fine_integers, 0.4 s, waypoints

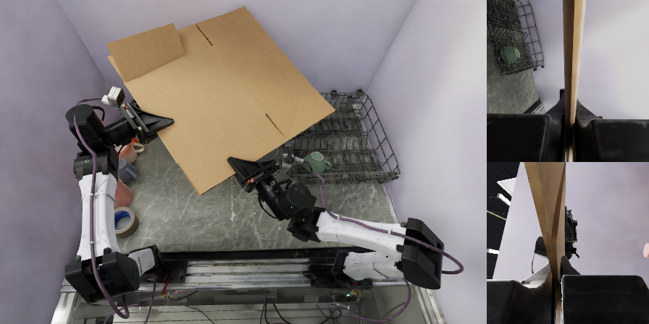R 212 46 369, 77 59 25, 18 17 -97, 4. L 301 222 420, 66 -75 -2, -19 -19 96, 3. Camera -178 9 956, 55 2 -83, 3 -100 0
21205,4572,36935,-12104,6169,-7517,371,30071,22187,41998,16012,3625,7689,342

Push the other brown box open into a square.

21114,4524,37020,-12057,6112,-7537,0,30044,22225,42047,16001,3774,7663,0
